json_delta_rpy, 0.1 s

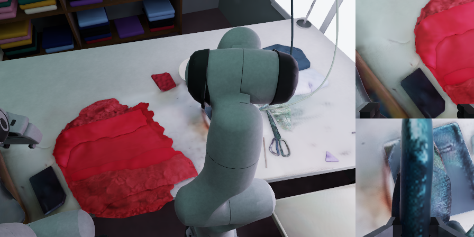R 454 -428 122, -7 0 -100, -5 -100 0, 23. L 373 383 235, -1 0 -100, -22 -97 0, 78. Camera -150 -72 979, 56 -13 -82, -22 -97 0

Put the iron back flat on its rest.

{"right": {"grip": 0.00}}
